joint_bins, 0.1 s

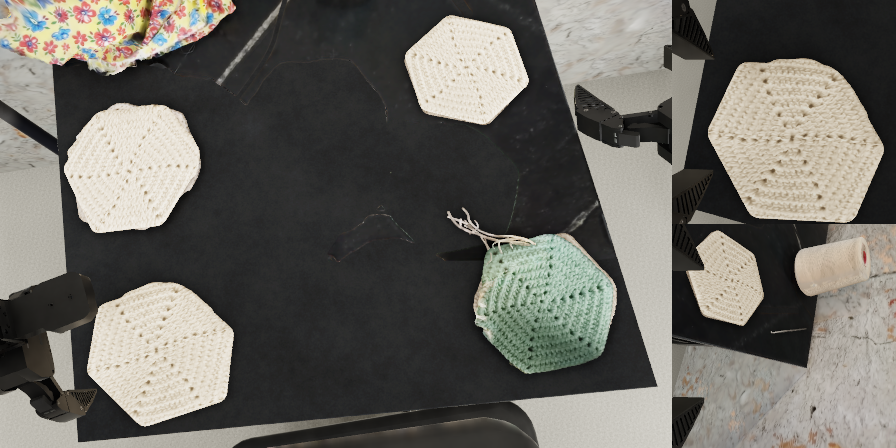R joints 4 -15 -21 -138 11 73 50, 484 -342 136, 78 23 -58, 28 -96 -1, 108. L joints 60 85 39 -144 10 60 -54, 270 334 34, 6 -5 -100, -98 -20 -4, 97. Camera 136 -19 853, 29 2 -96, -14 -99 -6

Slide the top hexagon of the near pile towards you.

128 128 128 128 128 128 128 255 129 130 127 129 128 128 128 229
